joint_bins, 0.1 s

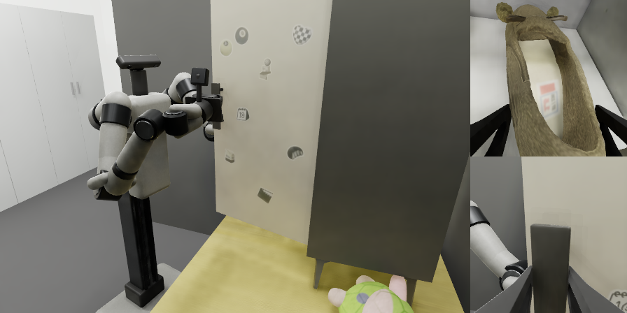R joints -21 23 16 -127 53 53 -83, 435 -56 541, -26 95 15, 96 26 -1, 30. L joints -42 -22 19 -75 3 53 6, 788 112 385, 90 -9 -43, 4 -96 28, 76. Torso joints 624. Base. Camera 963 -742 678, -52 78 -34, 83 56 0

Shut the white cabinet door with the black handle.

128 128 128 128 128 128 128 0 128 128 128 128 128 128 128 104 128 128 128 128
